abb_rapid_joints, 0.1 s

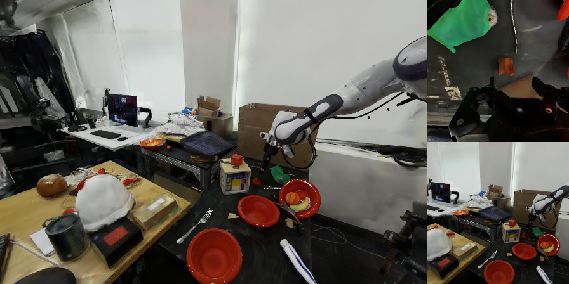R joints -39 71 27 -77 -25 149 -38, 715 -189 100, 18 13 -97, -45 89 4, 78. Camera 323 524 565, 70 -62 -36, -66 -75 1
MoveAbsJ [-38.9,71.0,27.1,-76.5,-25.0,149.1,-38.0], vmax, fine, tool0;
g_MoveTo 78.1;

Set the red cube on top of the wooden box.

MoveAbsJ [-40.2,73.3,28.7,-74.6,-25.0,149.6,-42.3], vmax, fine, tool0;
g_MoveTo 77.9;
